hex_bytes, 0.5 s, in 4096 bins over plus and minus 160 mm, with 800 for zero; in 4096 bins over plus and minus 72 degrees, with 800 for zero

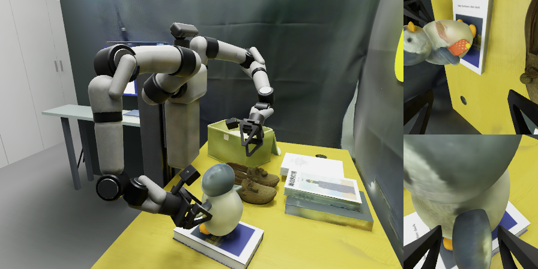R 3 435 583, 79 48 39, 44 0 -90, 59. L 159 353 822, -36 67 -65, 33 75 58, 80. Base. Camera 567, 0 34 94, 100 0 0

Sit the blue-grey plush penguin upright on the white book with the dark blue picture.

81F81B5158068067F35658008008008008008001B3800800800
